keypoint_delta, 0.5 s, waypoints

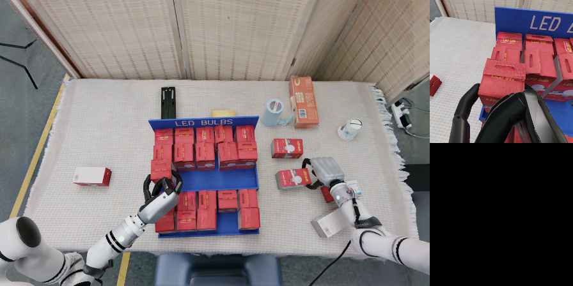R 330 827 223, -57 82 -5, -9 0 100, 55, tips -35 89 124, -48 136 136, -41 83 78, -53 81 63, -67 76 50. L -158 661 184, -16 58 80, 98 -1 20, 57, tips 31 84 127, 50 131 142, 41 79 82, 51 81 63, 66 81 50. Camera 872, 0 92 40, 100 0 0

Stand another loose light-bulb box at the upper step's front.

R500500500499499507500499495t500499501i500500500 L500526498520500504480500496t501498502i500508500
